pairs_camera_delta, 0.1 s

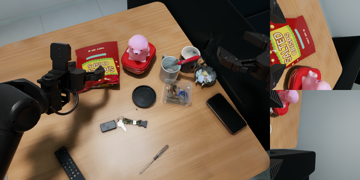R 295 -160 646, -51 -62 60, 85 -47 23, 108. L -172 -86 748, 14 -35 93, 98 17 -9, 91. Camera 777, 0 -43 -90

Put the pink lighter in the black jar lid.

L: position x=-36 y=+13 z=+4 rotation rx=-1.7 ry=-0.6 rz=+0.3 grip=-3
